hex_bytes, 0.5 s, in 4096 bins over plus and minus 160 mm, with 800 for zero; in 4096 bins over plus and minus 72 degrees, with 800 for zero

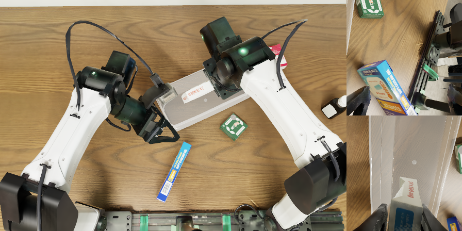R 120 702 337, -3 96 28, 49 26 -83, 28. L -11 686 198, 75 63 -21, 37 -66 -66, 70. Camera 900, 0 95 32, 100 0 0

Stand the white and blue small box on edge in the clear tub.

91A7449287197B2846BA580880480280080080041B
